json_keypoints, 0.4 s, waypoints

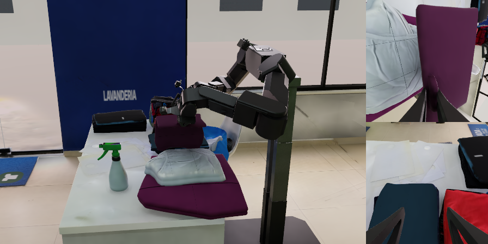R 403 -228 203, 82 6 -57, 8 -100 0, 59. L 404 279 294, 9 -61 -78, -1 -79 62, 13. Camera 552 1788 853, -9 -94 -34, -100 10 0
{"right": {"points": [305.0, -235.8, 271.9, 400.1, -188.8, 203.3, 406.2, -267.4, 203.3]}, "left": {"points": [393.3, 352.8, 388.6, 403.3, 266.2, 304.6, 403.7, 292.1, 284.4]}}

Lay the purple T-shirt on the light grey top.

{"right": {"points": [305.0, -235.9, 272.0, 400.0, -188.4, 203.3, 406.2, -268.1, 203.3]}, "left": {"points": [387.6, 446.9, 304.8, 398.2, 372.0, 211.1, 397.8, 388.5, 200.0]}}
